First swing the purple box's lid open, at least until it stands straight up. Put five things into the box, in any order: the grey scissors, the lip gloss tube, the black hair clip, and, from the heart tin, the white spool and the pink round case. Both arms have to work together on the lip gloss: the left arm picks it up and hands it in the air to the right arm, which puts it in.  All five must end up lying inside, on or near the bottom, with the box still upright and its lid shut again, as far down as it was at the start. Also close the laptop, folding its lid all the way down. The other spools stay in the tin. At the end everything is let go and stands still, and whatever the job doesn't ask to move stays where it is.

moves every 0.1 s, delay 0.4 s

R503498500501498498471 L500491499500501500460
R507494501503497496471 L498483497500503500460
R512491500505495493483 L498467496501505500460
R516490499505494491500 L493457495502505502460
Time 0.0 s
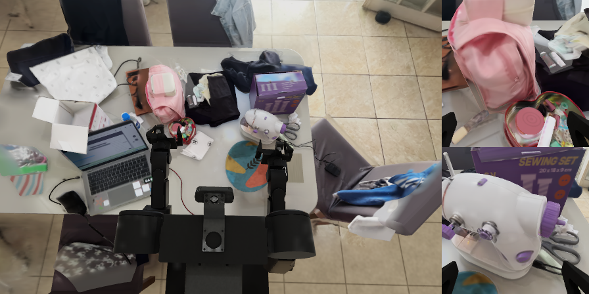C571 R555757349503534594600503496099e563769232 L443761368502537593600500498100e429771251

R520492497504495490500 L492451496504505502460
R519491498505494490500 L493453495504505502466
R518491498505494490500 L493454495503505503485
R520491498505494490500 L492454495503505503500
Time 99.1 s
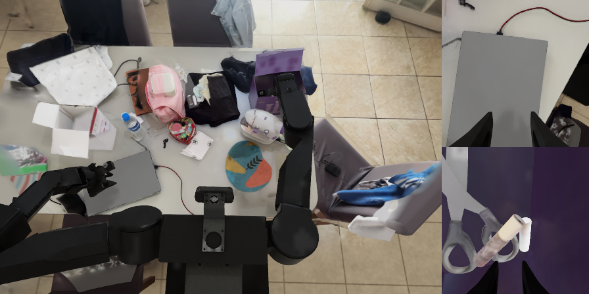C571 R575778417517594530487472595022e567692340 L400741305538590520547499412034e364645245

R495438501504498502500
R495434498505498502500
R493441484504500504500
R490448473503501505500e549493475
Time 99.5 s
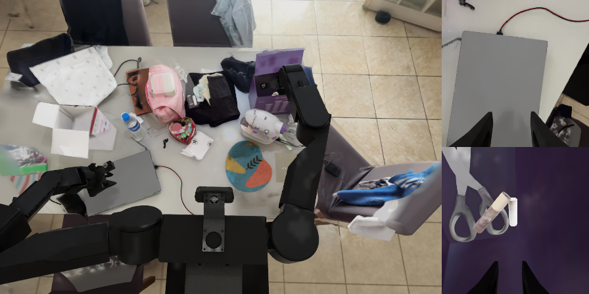C571 R574762417516594530488472595022e576683338 L400741305538590520547499412034e364645245

R489462469502500505500
R486471470501500506500
R487479468500500504500
R491485480
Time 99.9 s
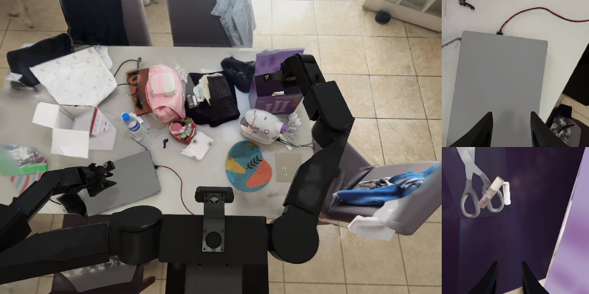C571 R574742412515594531492470595022e589674332 L400741305538590520547499412034e364645245

R487488481501500502524
R478488478501504504524
R476489475501502504515
R473496478500502505500
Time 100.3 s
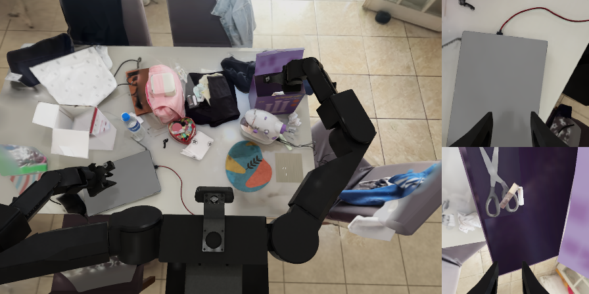C571 R571733400509595530498470595022e602674324 L400741305538590520547499412034e364645245

R468500482500504505500
R462503482500504505500
R473505486500500503500
R471503486500500504500e496495503
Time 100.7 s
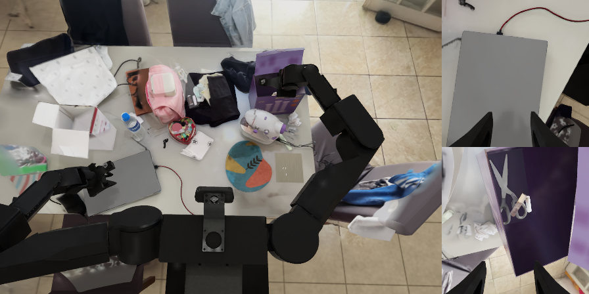C571 R563729393505595530508470595045e606674321 L400741305538590520547499412034e364645245

R466501487500504506500e494494505
R460502482500502504500
R468496488502500504500
R467498486501500504500
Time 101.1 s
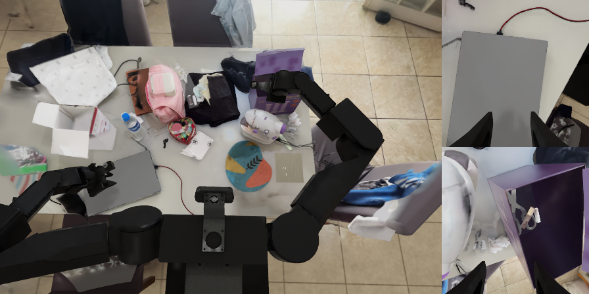C571 R554731389501596529519471594046e607675320 L400741305538590520547499412034e364645245

R465501486500504506500e490498507
R455503481500502507500e486499510
R468502484
R469499485501500504500
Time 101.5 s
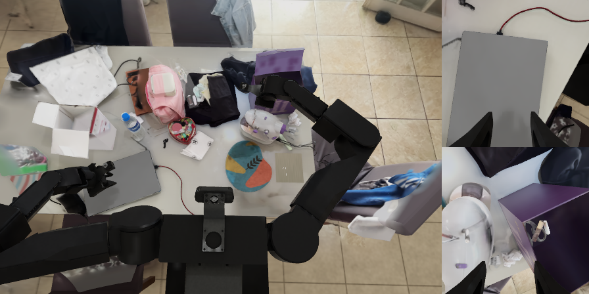C571 R543732385497595530528472592046e605675322 L400741305538590520547499412034e364645245

R467500487500505506500
R456503480499503507500e482504513
R464502483500499505500e485499510
R469501484501499503500
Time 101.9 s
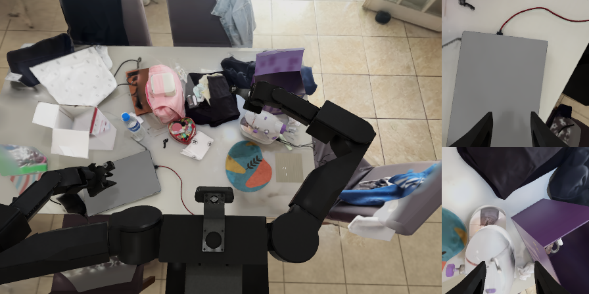C571 R532733381492595531536474589046e601676325 L400741305538590520547499412034e364645245

R469502485500504505500
R458501481500503507500
R466503481499499505500
R467501484500500505500
